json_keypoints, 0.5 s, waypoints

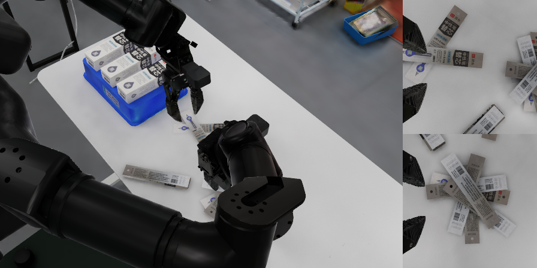R 361 -278 113, 10 0 -100, -1 -100 0, 46. L 484 -14 83, -4 -23 -97, -99 16 0, 46. Camera -43 -610 1064, 42 43 -80, 72 -69 1
{"right": {"points": [348.9, -278.4, 232.5, 360.9, -245.5, 113.2, 360.3, -311.1, 113.1]}, "left": {"points": [489.0, 13.5, 200.1, 451.4, -9.0, 83.5, 516.9, -19.4, 83.3]}}

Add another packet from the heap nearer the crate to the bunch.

{"right": {"points": [348.9, -278.2, 232.7, 360.9, -245.2, 113.3, 360.4, -311.3, 113.2]}, "left": {"points": [524.5, 29.2, 203.7, 485.7, 13.7, 86.4, 549.5, -4.3, 86.4]}}
